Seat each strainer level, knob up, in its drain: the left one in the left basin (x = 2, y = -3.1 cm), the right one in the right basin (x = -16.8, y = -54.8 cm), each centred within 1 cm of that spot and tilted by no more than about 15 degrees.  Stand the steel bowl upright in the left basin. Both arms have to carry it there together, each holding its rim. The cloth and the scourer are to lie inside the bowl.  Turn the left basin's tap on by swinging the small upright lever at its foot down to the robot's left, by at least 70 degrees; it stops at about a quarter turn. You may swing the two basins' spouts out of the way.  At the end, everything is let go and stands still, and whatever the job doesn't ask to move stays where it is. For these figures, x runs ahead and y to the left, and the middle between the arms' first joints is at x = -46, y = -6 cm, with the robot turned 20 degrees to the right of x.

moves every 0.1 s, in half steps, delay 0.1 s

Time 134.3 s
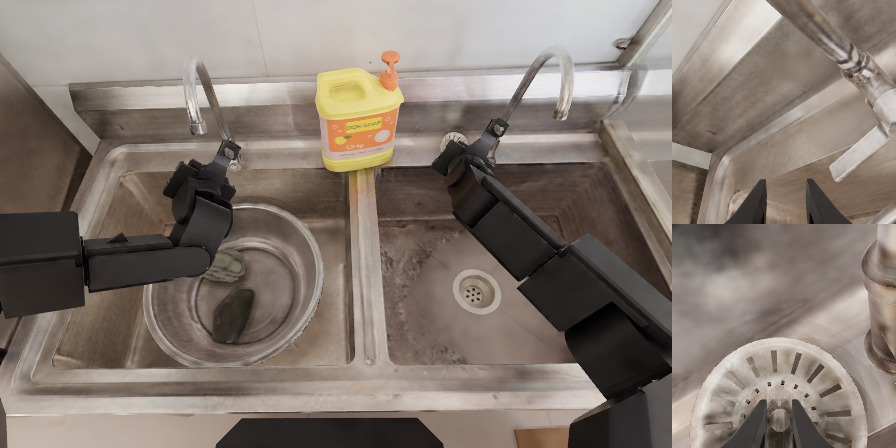C561 R559646380512548587585540467012e591607276 L430630359466534588569572499020e391579289

L514482483
L510478487
L508478488
L508478488e486496493
L510482487e488500492
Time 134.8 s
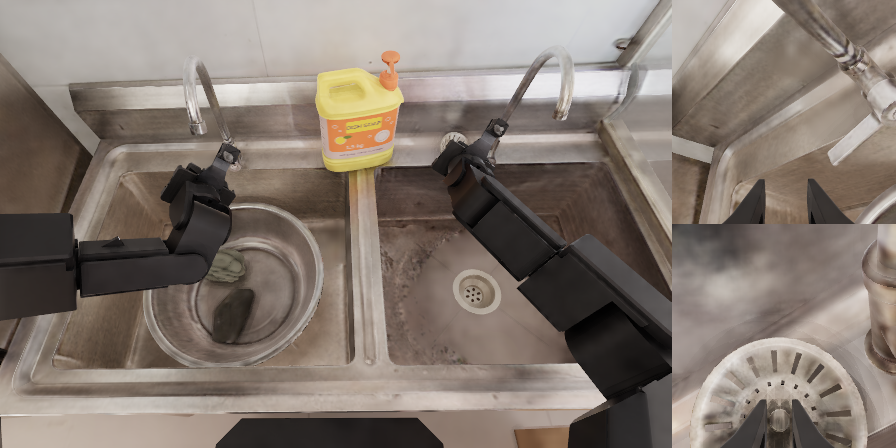C561 R559646380512548587585540467012e591607276 L431627356466534588569572499021e390577289

L506488492
L509498492
L509498495
L509498495
L509498495
L509498495
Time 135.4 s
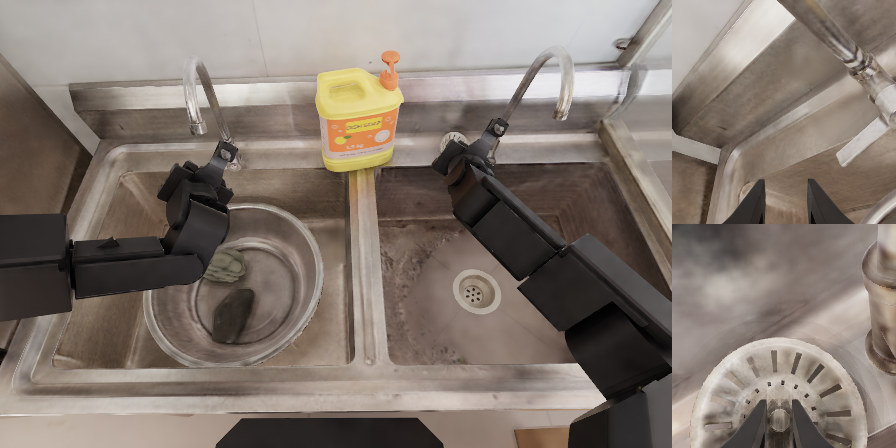C561 R559646380511548587585540467012e591607276 L431625355466533588569572500021e389577288

L507498496
L504498499
hold
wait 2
R499480483500498497500
R497460466
